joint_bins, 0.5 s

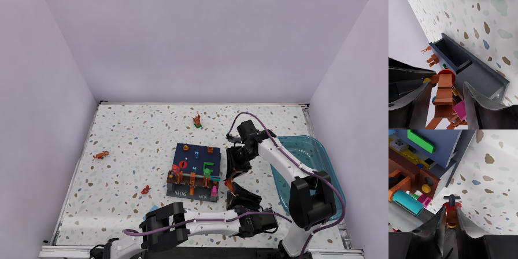R joints 20 104 81 -57 -25 8, 291 -117 110, -1 45 -89, 24 -86 -44, 14. L joints -80 131 99 -35 -55 42, 237 -128 97, 84 -7 -54, -50 29 -82, 45. Camera -94 14 996, 56 1 -83, 1 -100 -1

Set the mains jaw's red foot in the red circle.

128 128 128 128 128 128 0 128 129 129 128 128 129 0
